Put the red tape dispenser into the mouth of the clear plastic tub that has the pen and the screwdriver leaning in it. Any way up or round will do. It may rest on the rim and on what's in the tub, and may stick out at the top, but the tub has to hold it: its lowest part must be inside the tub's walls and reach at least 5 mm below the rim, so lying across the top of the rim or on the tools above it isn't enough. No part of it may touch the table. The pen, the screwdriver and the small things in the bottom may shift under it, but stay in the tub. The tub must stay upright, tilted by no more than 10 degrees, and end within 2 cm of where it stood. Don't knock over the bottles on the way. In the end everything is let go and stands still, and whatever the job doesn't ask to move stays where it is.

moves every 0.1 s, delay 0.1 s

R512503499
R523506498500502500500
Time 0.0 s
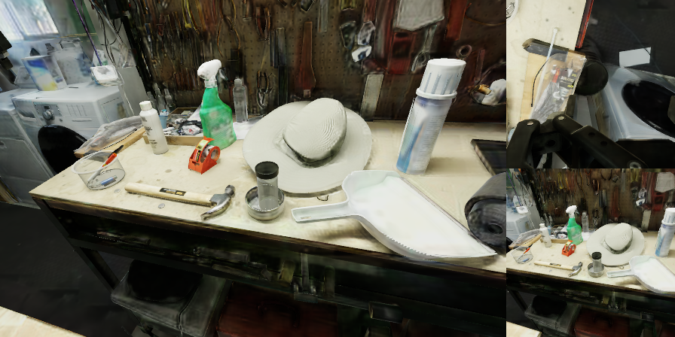C534 R337522405488597521401487502088e351447271

R545511495500504499500
R561515494501505498500
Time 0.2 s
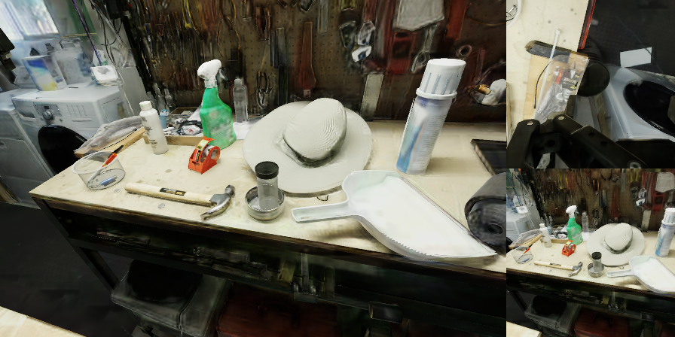C534 R340523405488597520401486504088e351447271

R576518492502507497500
R584520490502509496500
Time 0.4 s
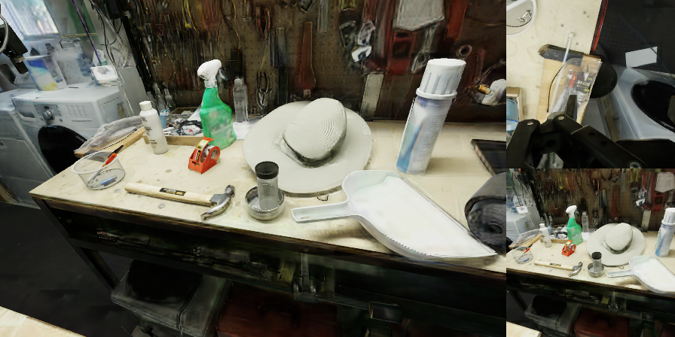C534 R349525404488597520401487508088e352447272

R587520488502510495500
R587519488503511495500
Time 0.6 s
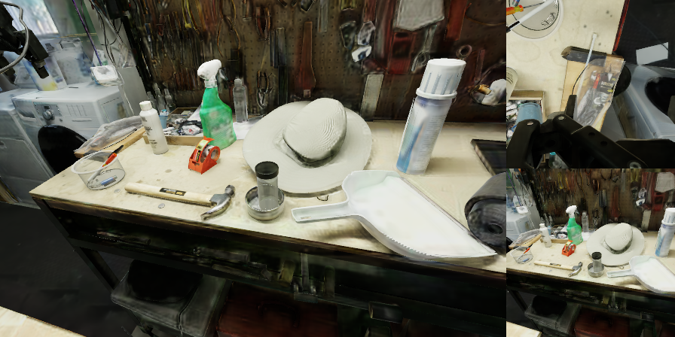C534 R362529403491597520402488514088e353447272

R585519488503512495500
R585520489503513495500
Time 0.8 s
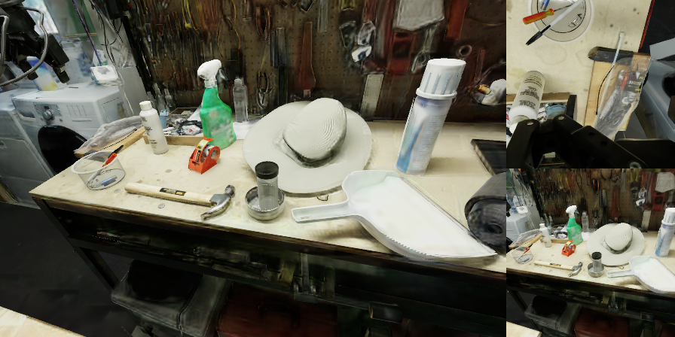C534 R375532401494598521403490521088e353447272

R585521491502513494500
R586522492502513494500
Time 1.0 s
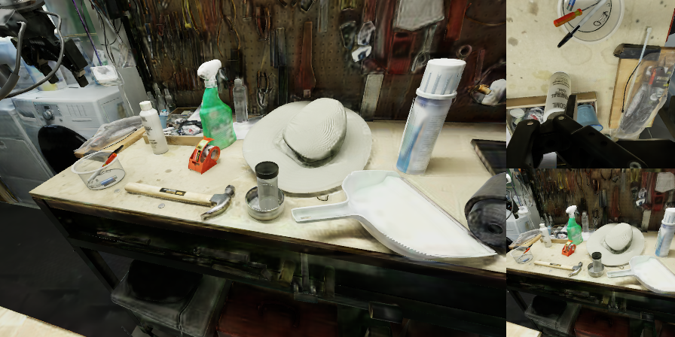C534 R391535399499597523405491530088e354447272

R587523494501513494500
R587524494501513495500
